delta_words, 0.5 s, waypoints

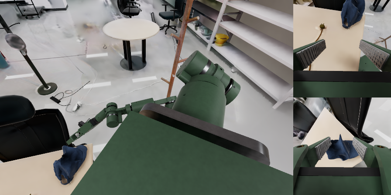R -416 773 388, -73 66 -19, 28 53 80, 62. L -355 803 -4, -37 69 62, 86 2 51, 85. Base. Head -65 47. Camera 1684, 1 72 69, 100 -2 0

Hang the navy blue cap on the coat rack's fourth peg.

R left 59 down 68 near 28 tipaway 0 open 4 L right 0 tipaway 0 B500500501
